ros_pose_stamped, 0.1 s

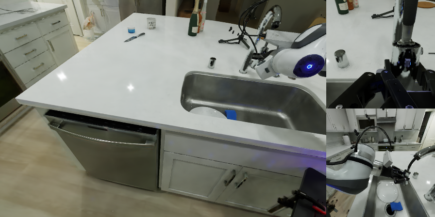R 607 -440 198, 53 -78 -34, -83 -55 -3, 38. Camera 452 431 525, 48 -54 -69, -72 -69 4
pose: {position: {x: 0.6069, y: -0.4402, z: 0.1980}, orientation: {x: 0.716, y: -0.396, z: 0.513, w: 0.261}}
gripper: {position: 0.0382}

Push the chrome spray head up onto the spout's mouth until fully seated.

pose: {position: {x: 0.6060, y: -0.4387, z: 0.2008}, orientation: {x: 0.718, y: -0.397, z: 0.508, w: 0.261}}
gripper: {position: 0.0000}
